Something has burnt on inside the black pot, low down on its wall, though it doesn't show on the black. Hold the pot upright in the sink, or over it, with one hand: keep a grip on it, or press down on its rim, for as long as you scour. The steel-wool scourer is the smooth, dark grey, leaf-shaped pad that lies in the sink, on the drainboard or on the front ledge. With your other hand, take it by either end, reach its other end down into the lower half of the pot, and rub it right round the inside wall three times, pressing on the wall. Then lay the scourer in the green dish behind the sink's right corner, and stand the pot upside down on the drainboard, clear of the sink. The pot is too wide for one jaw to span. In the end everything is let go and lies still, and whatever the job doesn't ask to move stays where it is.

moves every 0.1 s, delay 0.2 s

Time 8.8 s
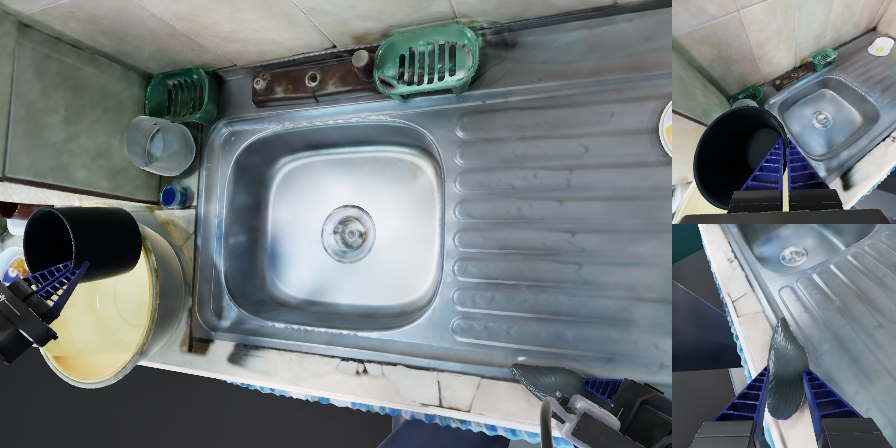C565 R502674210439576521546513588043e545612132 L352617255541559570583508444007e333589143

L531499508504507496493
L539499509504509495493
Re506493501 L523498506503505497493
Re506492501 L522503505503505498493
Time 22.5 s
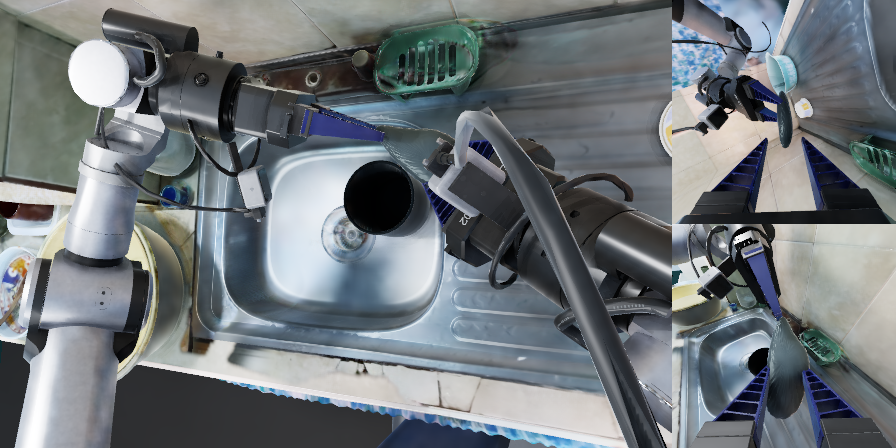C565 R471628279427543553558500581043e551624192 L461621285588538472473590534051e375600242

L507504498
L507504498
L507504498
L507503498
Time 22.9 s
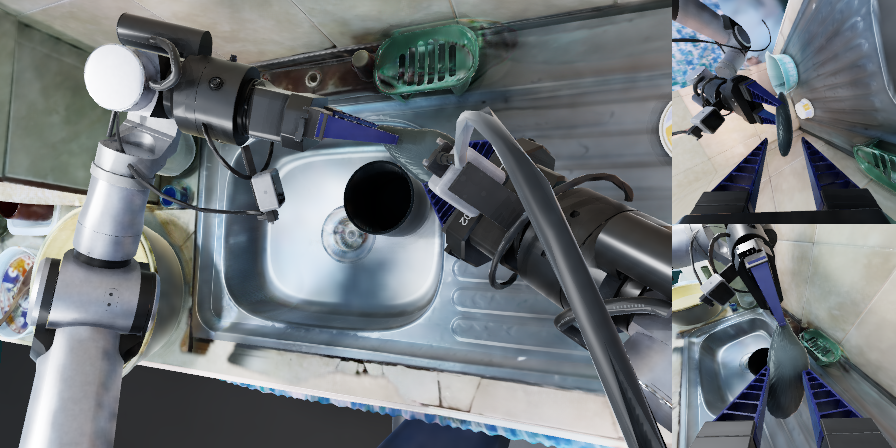C565 R471628279427543553558500581043e551624192 L464623284589537472473590535051e376602242

L506503498
L505503498
L503502499
L501501499
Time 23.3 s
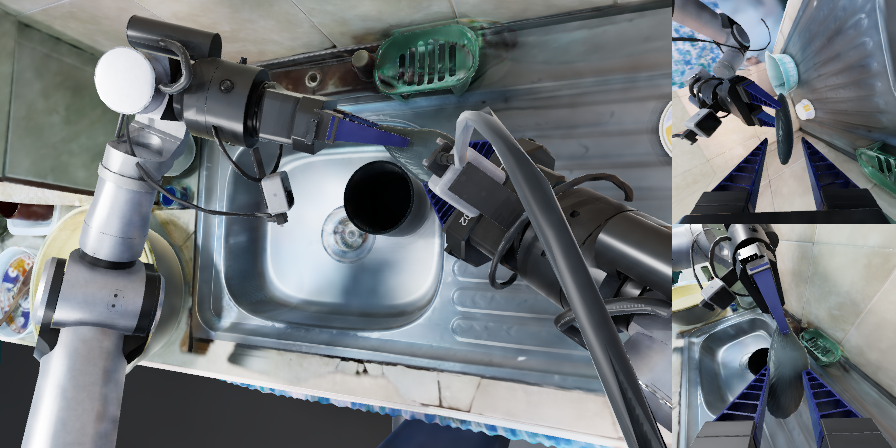C565 R471628279427543553558500581042e551624192 L467624283589537472473590535051e377603242

hold
hold
L500501501500500500460
L500501501500500500460
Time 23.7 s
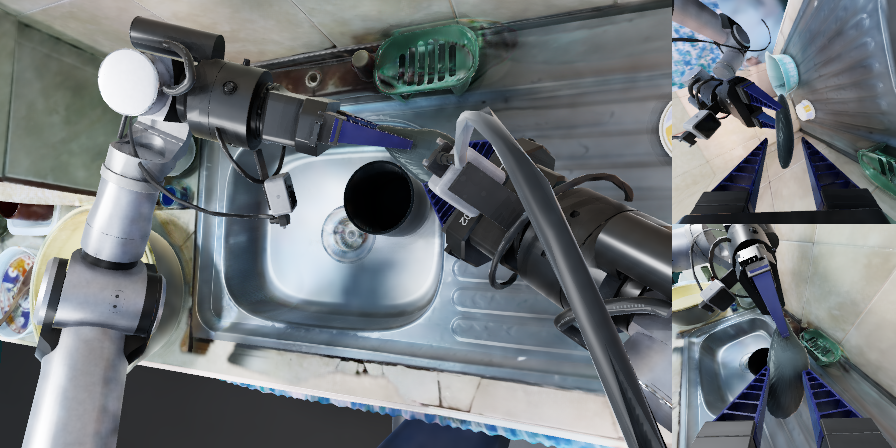C565 R471628279427543553558500581042e551624192 L467624283588537472474590535051e377603241

L500501500500500500461
L500500500500500500479
L500500500500500500479
L500500500500500500479
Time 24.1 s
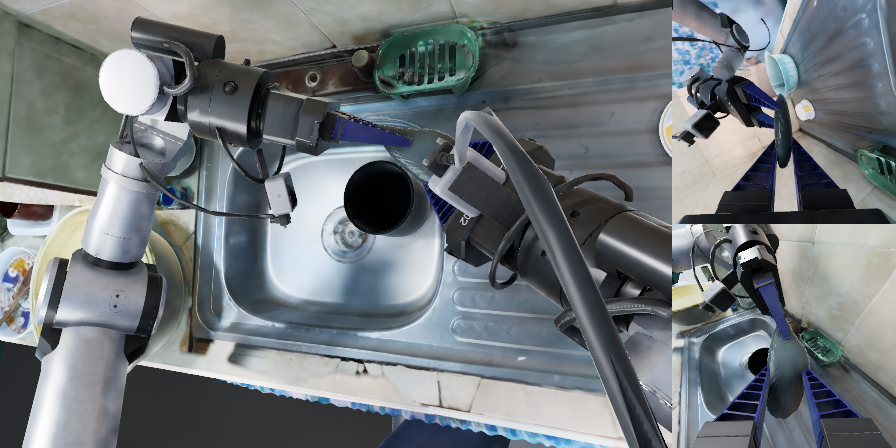C565 R471628279427543553558500581042e551624192 L467624283588537472473590535022e377603241

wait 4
R500500500499499500529
R500500500499499500529
R500500500500500500524
R501501500500500499505
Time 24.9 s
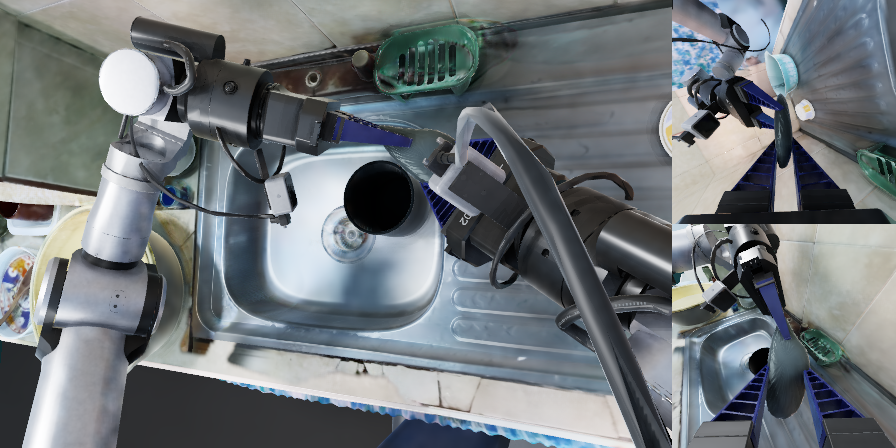C565 R471628279426543552558500582055e551623192 L467624283588537472473590535022e377603241

hold
hold
hold
R504498498
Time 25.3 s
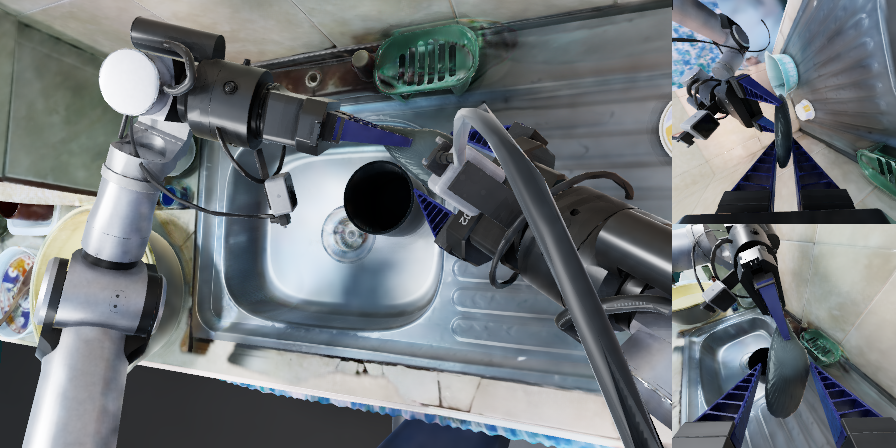C565 R471628279426543552558499582069e551623192 L467624283588537472473590535022e377603241

R508496495
R514493492 L498500500502501501490
R517492488500501500500 L496501500504502502490
R515498491499503498500 L491502501507504505490
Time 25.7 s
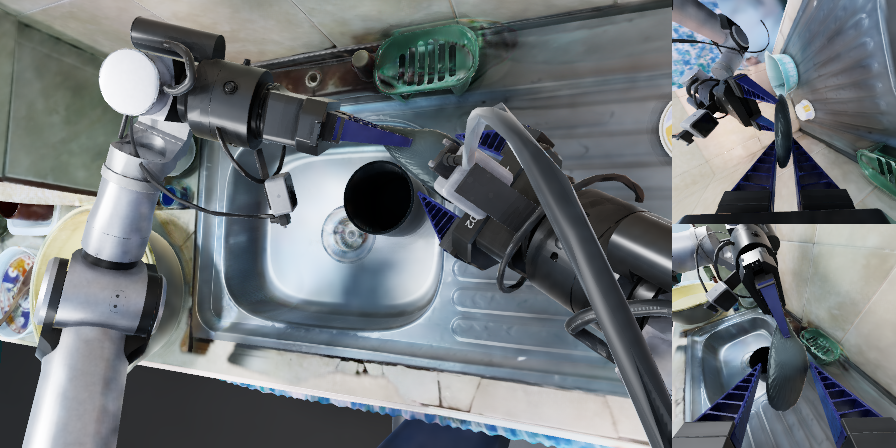C565 R473627278426543552557500582069e552622191 L467624283588537472473590535021e377603242

R510504493497505497500 L487504502509505507490
R500512498496506496500 L483504504512506508490
R492519502496506496500 L481506504514507509490
R486523503495505496500 L480505504514507510490
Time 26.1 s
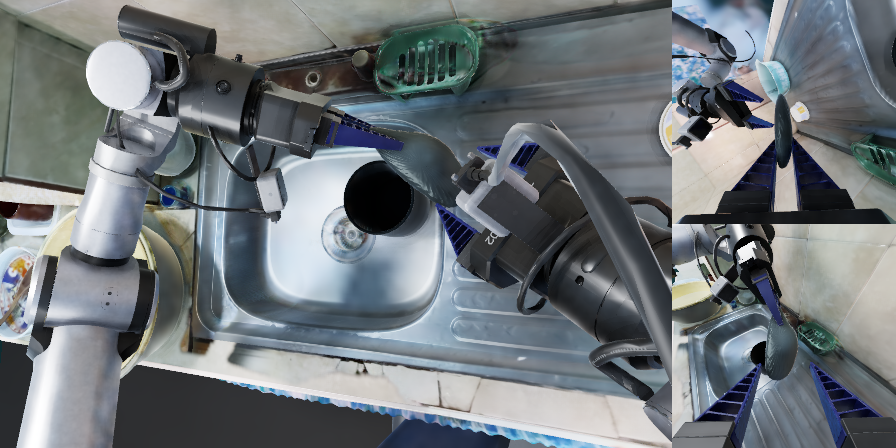C565 R478627275430547554562501578069e554621188 L463626283583547471470583547021e377599243

R485523504495506495500 L480505503514508510490
R484523504495506495500 L480505503514508510490
R483523503495506496500 L481506503514508510490
R484524504495507496500 L481505501515509509490
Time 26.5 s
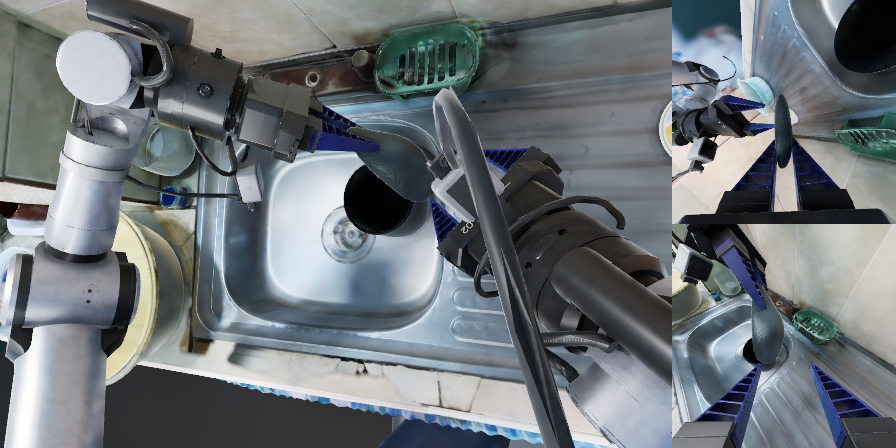C565 R475635277438555557569503572069e552623191 L456629284574561473466569564021e375595244

R484524504495507496500 L482505500514509509490
R483523503496508497500 L483506497514510509490
R482522502497509497500 L484507495514511508490
R481523500498509497500 L485508492514511507490
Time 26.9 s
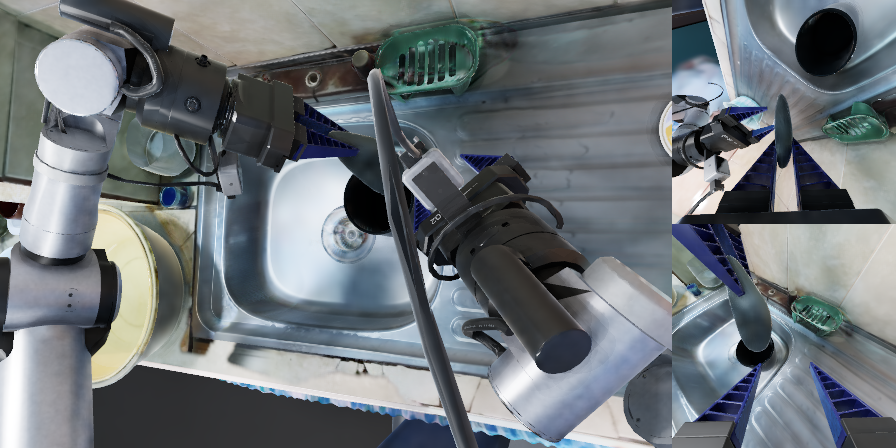C565 R468646279450563559578504562069e543628198 L447632285561577480467547582021e370591243

R481523500498509498500 L486510491513511507490
R481523500497510498500 L487509489513512507490
R481523501498510498500 L487509489513512507490
R487513499499505499500 L492506493507508504490
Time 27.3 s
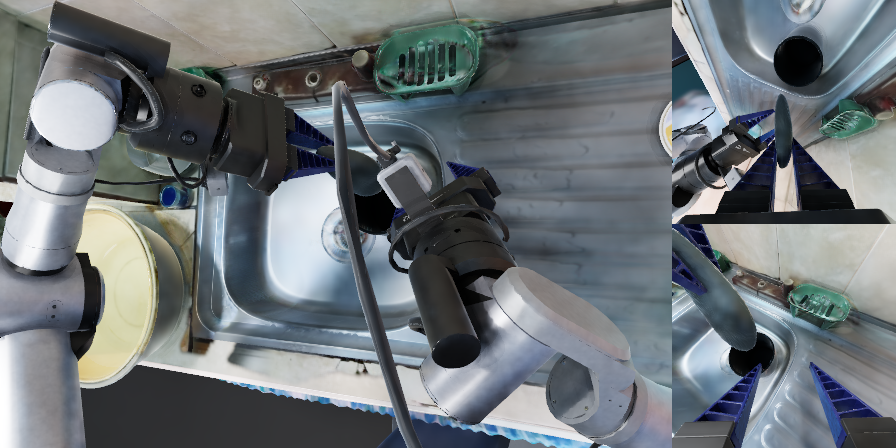C565 R462656280461566564587503550069e533634200 L441636283550586488478526594021e365590241

R490513498498505499500 L494505494506507504490
R491513502499507498500 L492506494507507504490
R487514500499506498500 L491505494508507504490
R493508500499503499500 L494504496504504503490
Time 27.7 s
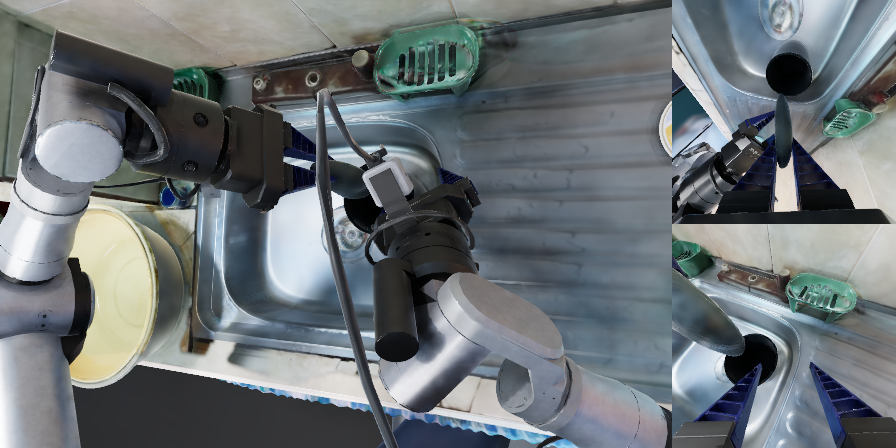C565 R457662281470568566592502540069e524637201 L437638280543590493489513599021e361590239

R494507500499502500500 L496503497504504502490
R495507501500504499500 L496503497504504502490
R494507500500503499500 L495503497504503502490
R495506500499502499500e498497506 L496502498503503502490
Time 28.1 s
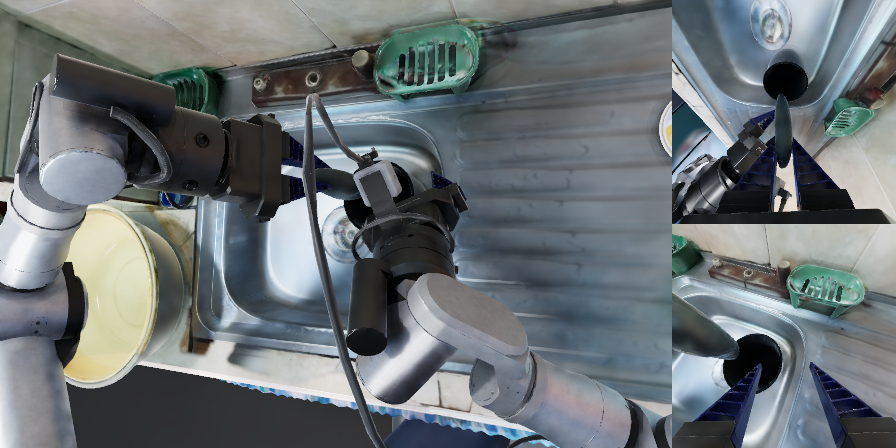C565 R454666281475569567594501534069e519639202 L435640278539592497495505600021e358590238

R497504501499502500500e500496508 L496502498503503501490
R498503501 L497502498
R498504500500502499500 L497502498502501501490
R497504500 L498501499502502502490
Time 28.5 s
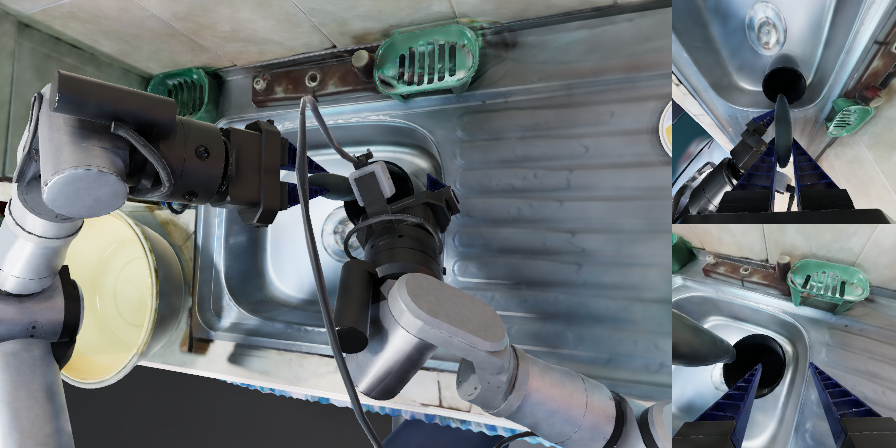C565 R452668281477570567595501531069e517638204 L434641277537593500499500600021e357590237

R495503500500502500500e499497506 L498501499502502501490
R498502501e502496507
hold
hold
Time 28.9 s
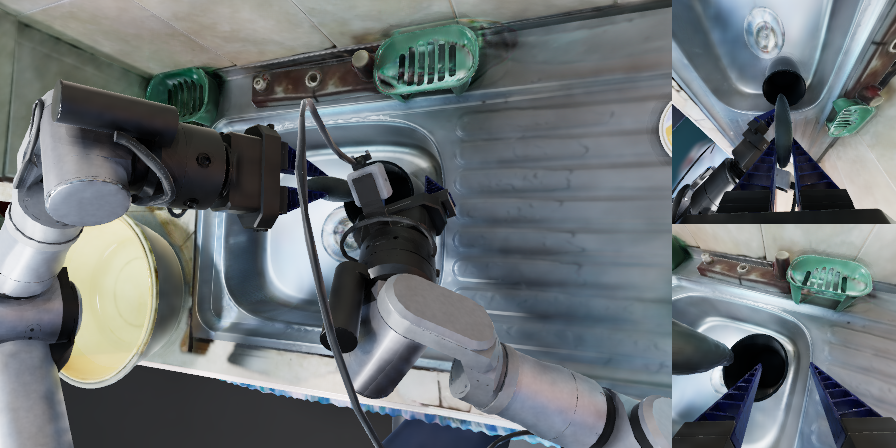C565 R451669281479570568596501528069e516638205 L433641277536593501502498600021e356590237

hold
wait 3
R500503502500500500463 L500501500
R500507504500500500463 L500502500
R500514506500500500476 L500505501500499500490
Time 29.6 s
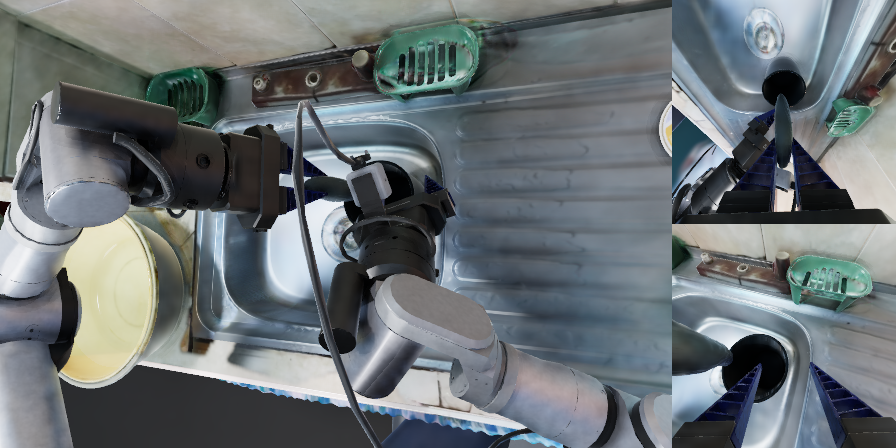C565 R451669282479570568596500528063e516638205 L433641277536593502502498600021e356590236

R500519507500500499494 L501507501499498500490
R502514504e504497503 L501506500
R501512503e504497504 L501507500499498500490
R499511504 L501508500
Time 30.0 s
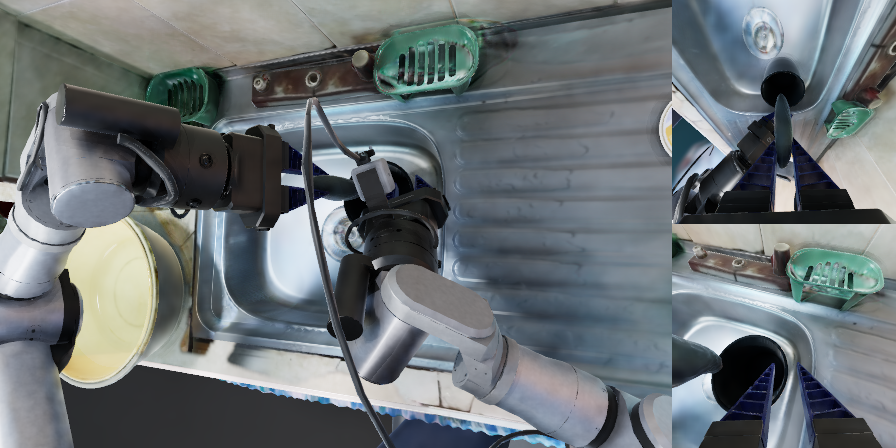C565 R451675284480570568596500528033e516638205 L433643277536593502500498600021e356590236

R500512503 L501509499499499501490
R500509503 L502507499
R500508501 L501506499499499500490
R500507500 L501505500499498500490
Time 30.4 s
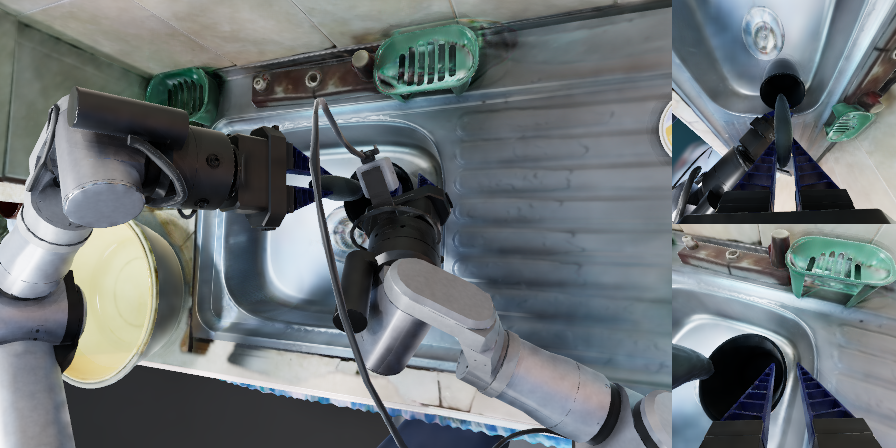C565 R450679286480570568596500529033e517637206 L433645278536593502498498600021e356591236

R500507500 L500506500
R500507500e503498503 L501505500499499500490
R500505500e504497504 L501504499
R500503501 L501504499
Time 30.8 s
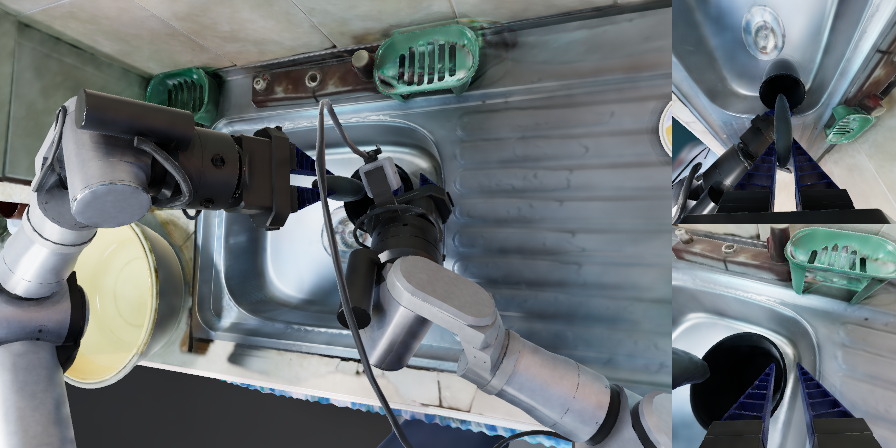C565 R450681286480570568596500528033e517637205 L433647278536593503496499600021e356592236

R499503501 L501505499499499500490
R500503500 L501504499
L501503499
hold
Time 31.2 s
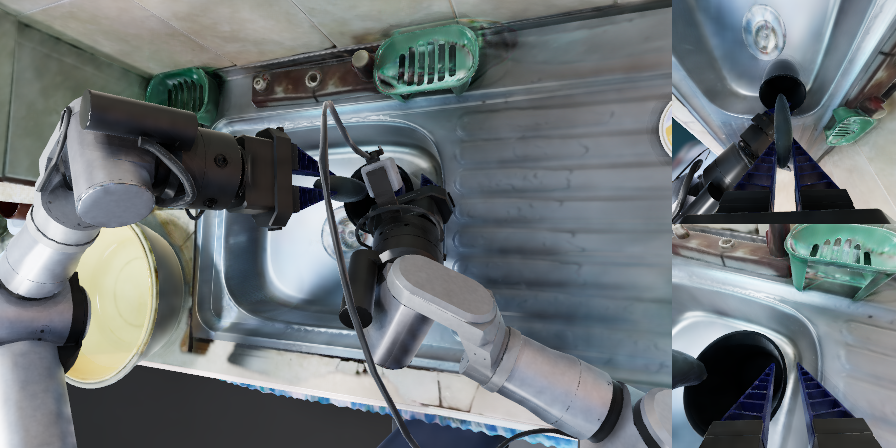C565 R450683286480570568596500529033e518637206 L433648278536593502496499600021e356593236

hold
hold
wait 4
R500500500500500500468
R500500500500500500468
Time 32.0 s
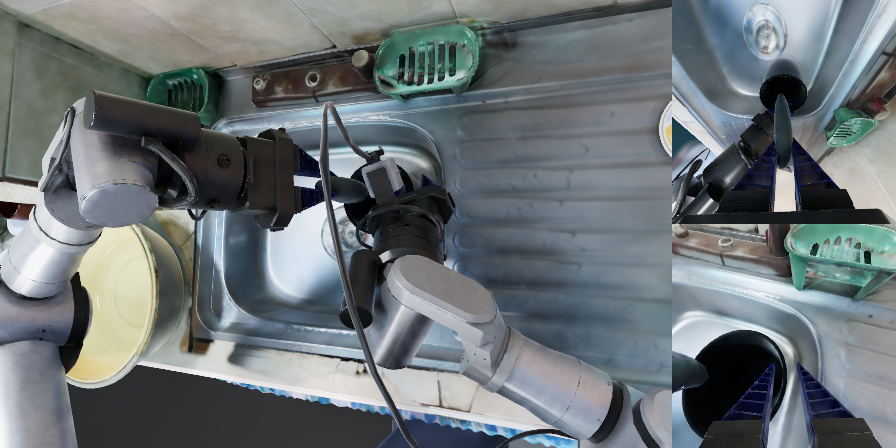C565 R450683286480570568596500528033e518637206 L433648278536593502495500600021e356593236

R500500500500500500482
hold
hold
hold
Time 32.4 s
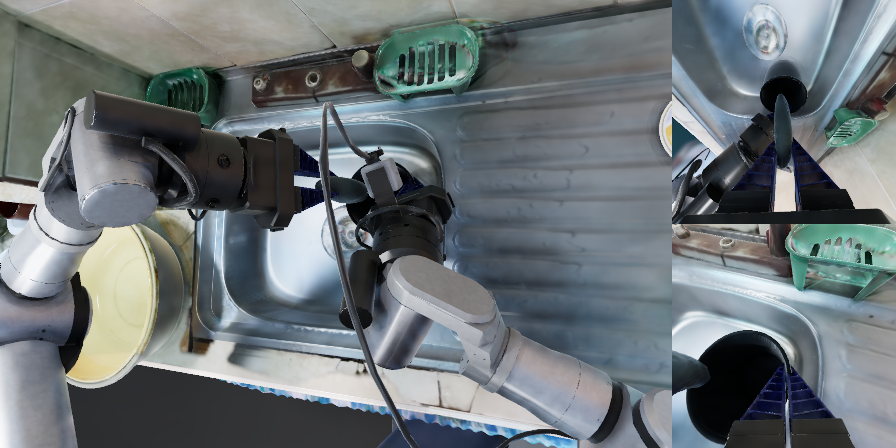C565 R450683286480570568596500529005e518637206 L433648278536593502495500600021e356593236

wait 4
L501506500499500499490
L502512500497500498490
L503524500494500497490
L505532500493500495490
L503525499495500497490
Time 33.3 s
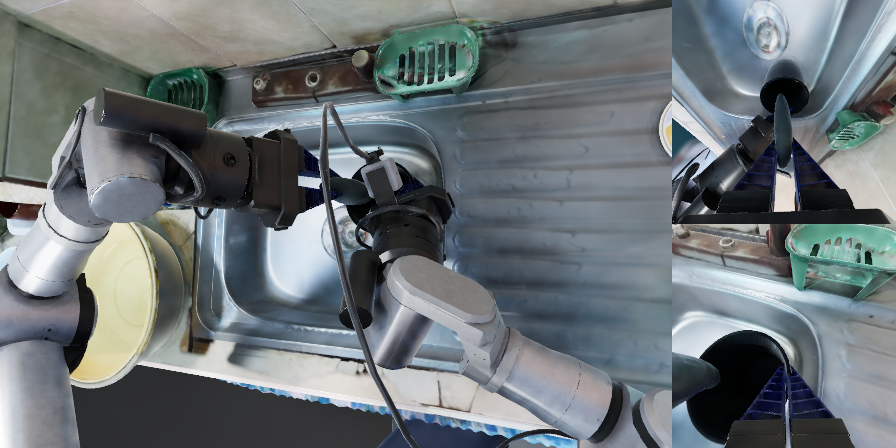C565 R450683286480570568596500529005e518637206 L434652278537593499495503600021e357595236

L502524499494499496490
L504529500493500494490
L501526500494499496490
L502525500493499496490
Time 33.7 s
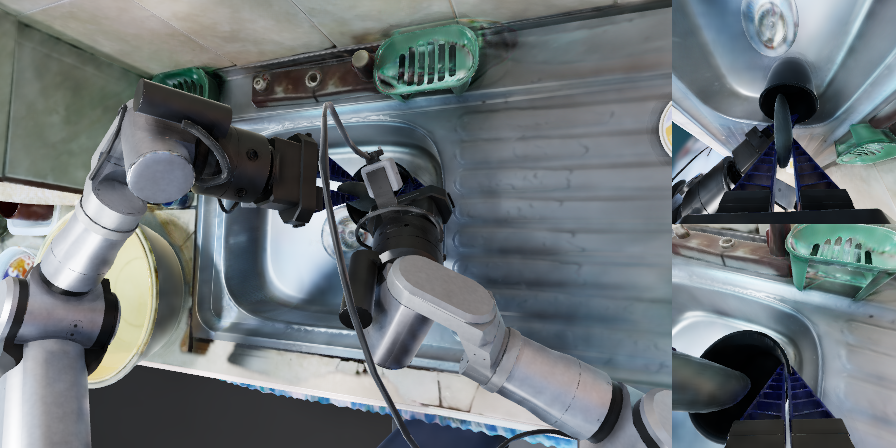C565 R450683286480570568596500529005e518637206 L436663278543590491497512599021e360601236

L504529500491500494490
L504531497490499494490
L505526496490499494490
L507519495491500494490
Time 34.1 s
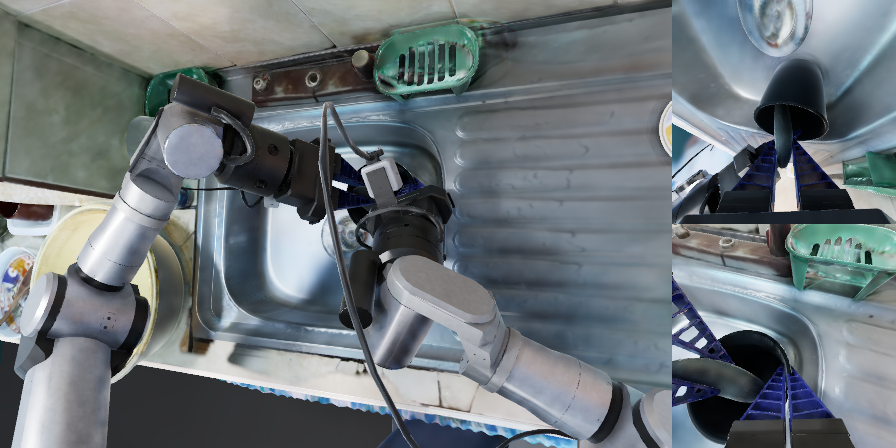C565 R450683286480570568596500529005e518637206 L438675277550585481498523597021e367608236

L508514496491499494490
L507507498494499495490
L504505499496499497490
L505500501502499491490
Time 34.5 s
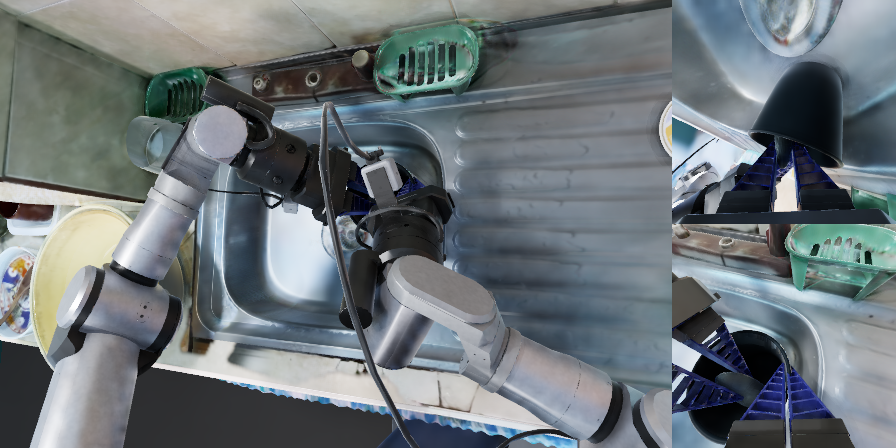C565 R450683286480570568596500529005e518637206 L440683275556578471500535594021e375612237

L507496503508498485490
L503497504512497484490
L502496504513497485490
L501496504515498487490
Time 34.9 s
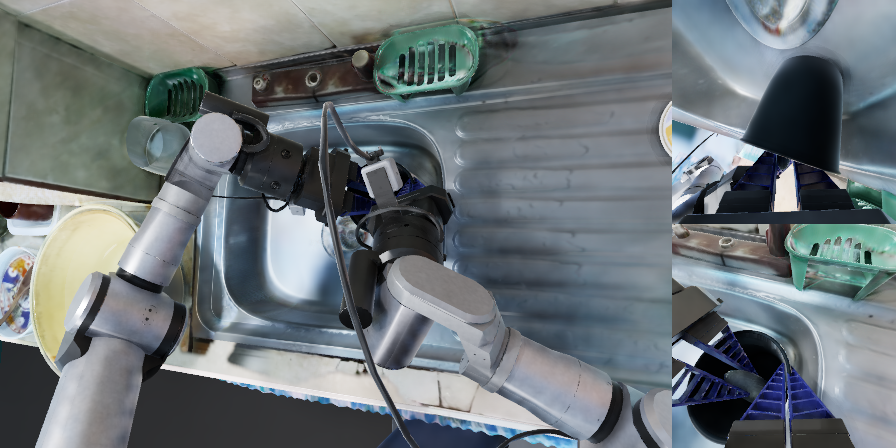C565 R450683286480570568596500528005e518637206 L442684276567571477502530596021e373616234

L500497505516498489490
L501497504518499493490
L502498504519499496490
L503498505519500501490e488512478
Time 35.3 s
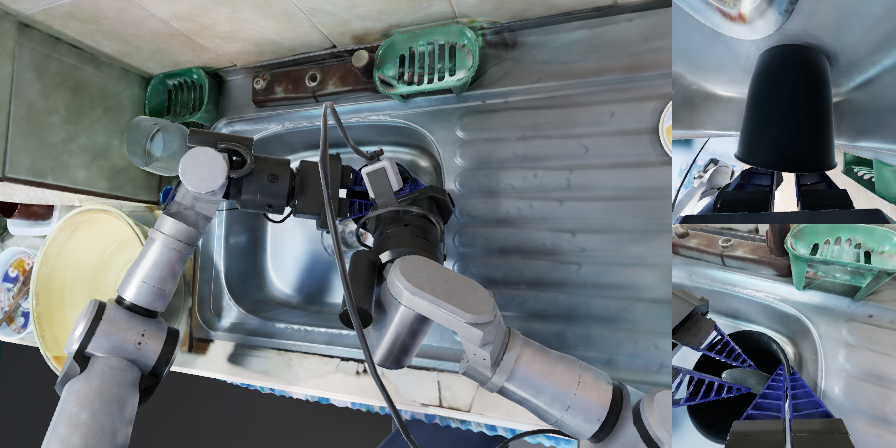C565 R450683286480570568596500528005e518637206 L442684278579561493503508600021e365623225

L503499506518500506490e490508483
L502499507516500510490
L502499507514499513490
L500499507512499515490
